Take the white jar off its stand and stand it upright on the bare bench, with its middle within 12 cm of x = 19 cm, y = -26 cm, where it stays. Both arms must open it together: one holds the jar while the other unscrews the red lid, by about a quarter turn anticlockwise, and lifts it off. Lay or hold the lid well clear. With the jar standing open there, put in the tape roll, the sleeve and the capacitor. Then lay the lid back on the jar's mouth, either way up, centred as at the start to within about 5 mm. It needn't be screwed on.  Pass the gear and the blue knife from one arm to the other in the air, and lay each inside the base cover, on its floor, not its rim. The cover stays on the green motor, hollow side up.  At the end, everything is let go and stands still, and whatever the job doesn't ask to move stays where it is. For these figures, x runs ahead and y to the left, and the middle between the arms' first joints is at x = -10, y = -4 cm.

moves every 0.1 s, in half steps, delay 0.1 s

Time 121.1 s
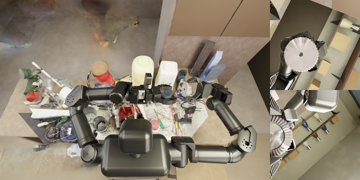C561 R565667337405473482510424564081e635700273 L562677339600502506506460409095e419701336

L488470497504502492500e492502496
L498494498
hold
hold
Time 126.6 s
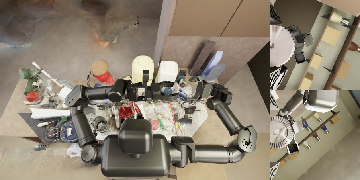C561 R565667337406472483511424564095e635700273 L562669339600495504502462408082e419700336

L498544502519504513490e488480493
L494568510527506521490e481470487
L485592521533508528490e477460483
L470614533536508536490e471454477
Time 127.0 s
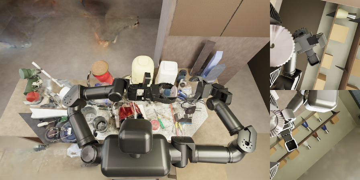C561 R565667337406472483511424564095e635700273 L561681339600507499500477403082e416696334

L448634549536506542490e467452472
L419646568534506550490e462450466
L386652583531504557490e460450460
L353644599525498561490e458450454
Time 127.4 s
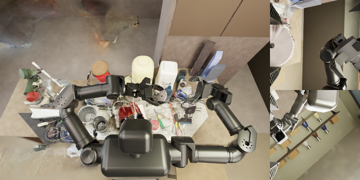C561 R565667337406472483511424564095e635700273 L547711349592540497496502400082e410687328

L319634603517494563490e458454450
L290614600511488564490e457460448
L272592591503482562490e457466446
L265568573497478556490e461470446
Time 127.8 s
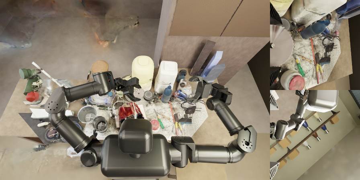C561 R565667337406472483511424564095e635700273 L508738368564577505496510401082e401679318

L268546555494474548490e461476446
L281528534492472542490e465484448
L305514517490472537490e470488455
L334506506489474529490e476492461
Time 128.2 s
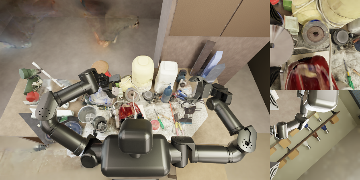C561 R565667337406472483511424564095e635700273 L462749376532594507510504401082e393675307

L368500498491476520490e480496467
L404498495493482514490e485498477
L446496499496490508490e493498486
L478496503500496504490e498498494
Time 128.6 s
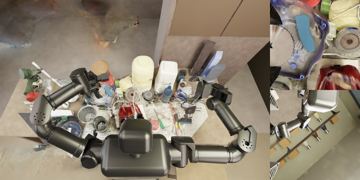C561 R565667337406472483511424564095e635700273 L437750375518598504523499403082e390674302

L492496504
L496496502
L498496502
L498496502
L498498502
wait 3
L498524500
L498550500
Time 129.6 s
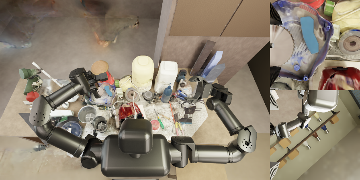C561 R565667337406472483511424564095e635700273 L436750376517598505525501403082e389675301

L500568496
L502568496
L502548494
L502530494
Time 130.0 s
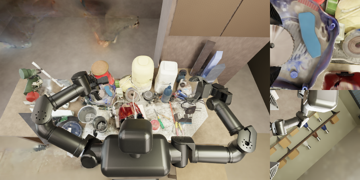C561 R565667337406472483511424564095e635700273 L435761376516599505525501403082e388679303

L502520498
L502520498
L502514498498500498514
L502508498498500498509
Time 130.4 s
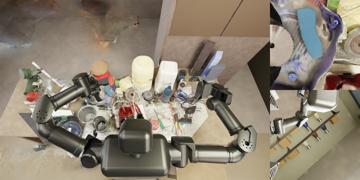C561 R565667337406472483511424564095e635700273 L435765376516599505525501403082e388680304

L502504498500500500507
L502504496
L502504496
hold
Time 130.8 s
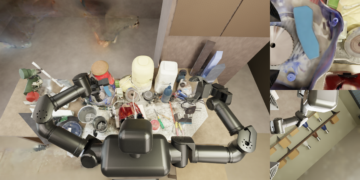C561 R565667337406472483511424564095e635700273 L435765376516599505525501403090e388680304

hold
L500456500
L500410500
L498384510
L498384508
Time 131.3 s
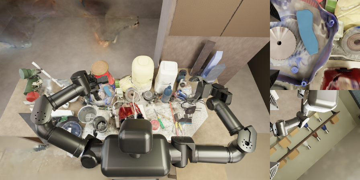C561 R565667337406472483511424564095e635700273 L436754375517599503524498403090e389677302

L498430506
L498476506
hold
hold
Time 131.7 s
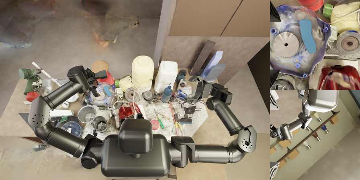C561 R565667337406472483511424564095e635700273 L436743376517598504524500403090e390672300

hold
hold
hold
hold
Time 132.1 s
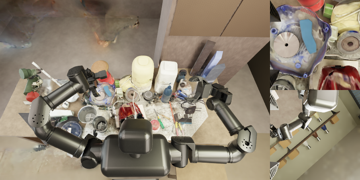C561 R565667337406472483511424564095e635700273 L435743376517598504525500403090e390672300

hold
hold
hold
hold
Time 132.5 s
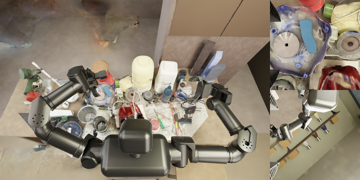C561 R565667337406472483511424564095e635700273 L435743376517599504525500403090e390672300

hold
hold
hold
hold
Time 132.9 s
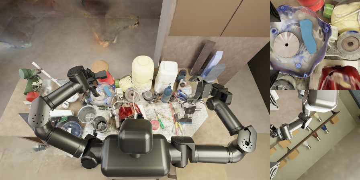C561 R565667337406472483511424564095e635700273 L435743376517599504525500403090e390672300

done
